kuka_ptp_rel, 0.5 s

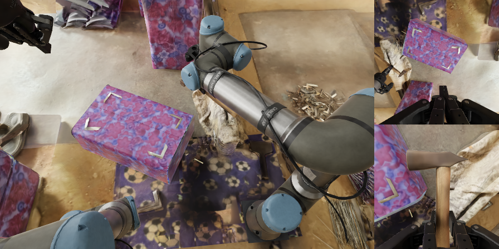R joints -56 -98 -94 -80 92 -4, 512 -145 301, -2 1 -100, 62 -79 -2, 24. L joints -76 -74 -52 -126 82 -164, 320 250 734, 31 -4 -95, 6 100 -3, 0. Camera -84 -31 1069, 49 -3 -87, -7 -100 -1

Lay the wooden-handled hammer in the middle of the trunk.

R: PTP_REL {A1 19.08, A2 -17.41, A3 17.25, A4 0.45, A5 0.78, A6 -0.04}
R: GRIP(0.2)
L: GRIP(0.4)
